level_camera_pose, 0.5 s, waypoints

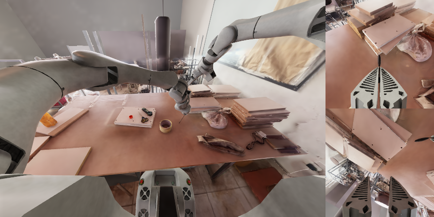R 242 307 734, -11 78 61, -76 33 -56, 74. L 177 487 539, 30 85 43, 82 0 -57, 2. Base. Camera 566, 0 63 78, 100 0 0
R560577433489578561424533444074 L544622385530585543582500443002 B500500500

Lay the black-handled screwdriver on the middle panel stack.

R560577433490578561424533444075 L497611394540588527568491427000
